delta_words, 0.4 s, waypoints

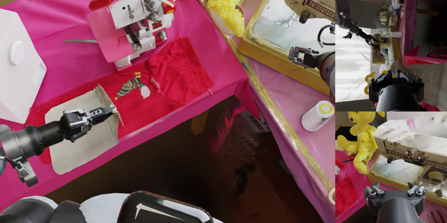R 334 877 441, 7 81 58, 99 2 -15, 90. L -129 924 319, 87 21 44, -15 98 -16, 13. Camera 1109, 0 95 32, 100 0 0

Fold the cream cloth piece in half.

L left 53 down 13 near 29 tipaway 5 tipright 10 close 4
